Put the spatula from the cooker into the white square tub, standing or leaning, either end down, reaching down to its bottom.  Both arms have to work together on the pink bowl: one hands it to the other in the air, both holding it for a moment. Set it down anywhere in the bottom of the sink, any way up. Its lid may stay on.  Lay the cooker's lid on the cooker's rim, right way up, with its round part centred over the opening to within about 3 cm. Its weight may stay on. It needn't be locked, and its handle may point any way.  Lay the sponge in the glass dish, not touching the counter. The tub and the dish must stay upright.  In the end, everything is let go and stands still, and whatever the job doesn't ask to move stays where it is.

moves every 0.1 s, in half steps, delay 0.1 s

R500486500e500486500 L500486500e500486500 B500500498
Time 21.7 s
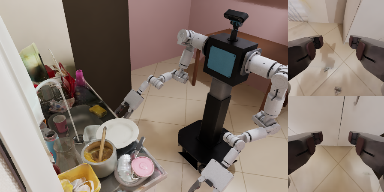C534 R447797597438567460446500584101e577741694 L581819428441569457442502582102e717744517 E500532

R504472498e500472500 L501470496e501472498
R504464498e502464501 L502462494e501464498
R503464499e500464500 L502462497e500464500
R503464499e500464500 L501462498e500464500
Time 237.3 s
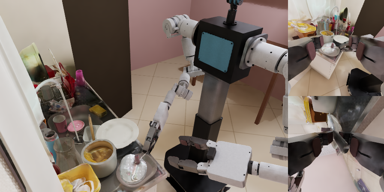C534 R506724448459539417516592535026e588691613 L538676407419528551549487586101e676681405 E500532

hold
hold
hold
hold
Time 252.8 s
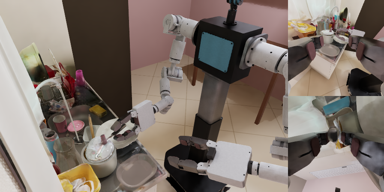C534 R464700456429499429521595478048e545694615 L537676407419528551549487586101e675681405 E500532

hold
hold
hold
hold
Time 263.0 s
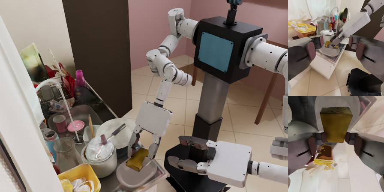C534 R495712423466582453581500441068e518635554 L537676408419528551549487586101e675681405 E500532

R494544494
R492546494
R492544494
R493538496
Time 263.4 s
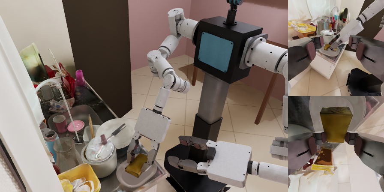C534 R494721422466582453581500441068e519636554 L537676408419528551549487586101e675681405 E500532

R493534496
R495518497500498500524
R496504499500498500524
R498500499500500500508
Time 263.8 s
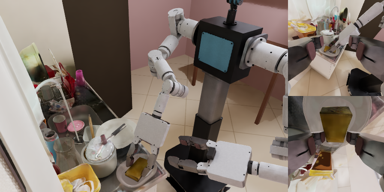C534 R493727421467582453581500441086e520635553 L537676408419528551549487586101e675681405 E500532

hold
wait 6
R508482513
R516464523
R527438532
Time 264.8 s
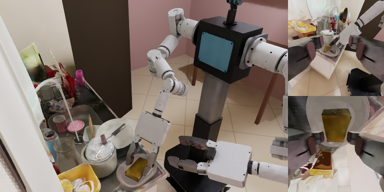C534 R495725423467582454581500442090e518635554 L537676408419528551549487586101e675681405 E500532

R531422543e479520520
R536408546e489530519
R546410553
R542414545
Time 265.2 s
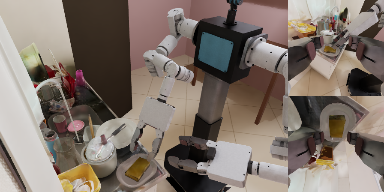C534 R503706434467582454581500442090e513637558 L537676408419528551549487586101e676681405 E500532

R533422541e507510500
R524442528e519522496
R522466517
R512484508
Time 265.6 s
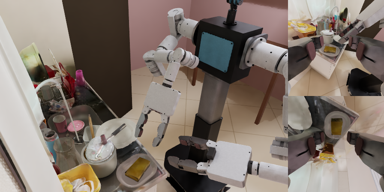C534 R506694440466582454581500441090e513638559 L537676408419528551549487586101e675681405 E500532

R503498502
hold
hold
hold
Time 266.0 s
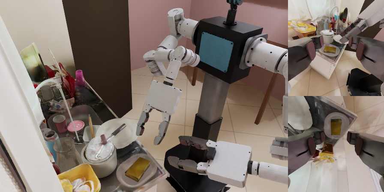C534 R507692441467582454581500441090e513638558 L537676408419528551549487586101e675681405 E500532

hold
hold
hold
hold
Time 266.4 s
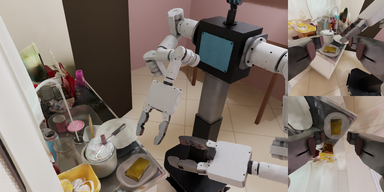C534 R507692441467582454581500441090e513638558 L537676408419528551549487586101e675681405 E500532

hold
hold
hold
hold
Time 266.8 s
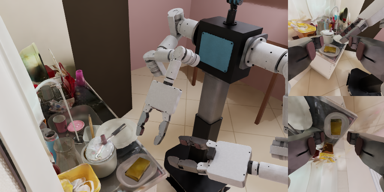C534 R507692441467582454581500441090e513638558 L537676408419528551549487586101e675681405 E500532

hold
hold
hold
hold
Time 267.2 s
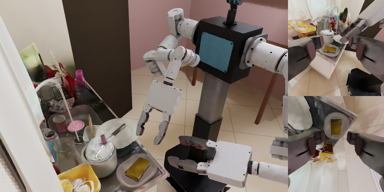C534 R507692441467582454581500441090e513638558 L537676408419528551549487586101e675681405 E500532

done
